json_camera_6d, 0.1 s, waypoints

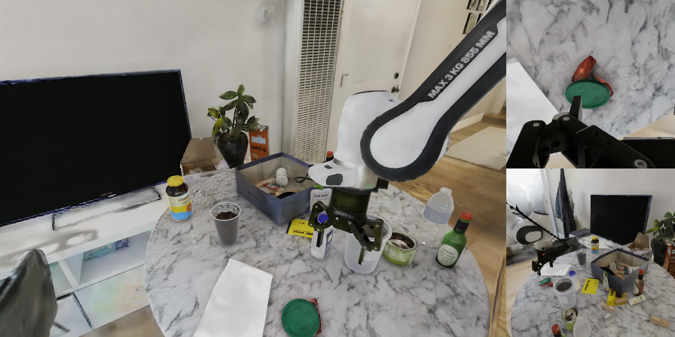R 192 191 544, -7 96 27, 80 22 -55, 88. Camera 583, -2 -89 -46
{"arm": {"position": [0.192, 0.191, 0.544], "rotation": [0.590, -0.180, 0.787, 0.804, 0.216, -0.554], "gripper": 0.088}}

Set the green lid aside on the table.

{"arm": {"position": [0.140, 0.239, 0.531], "rotation": [0.555, -0.352, 0.754, 0.830, 0.172, -0.531], "gripper": 0.088}}
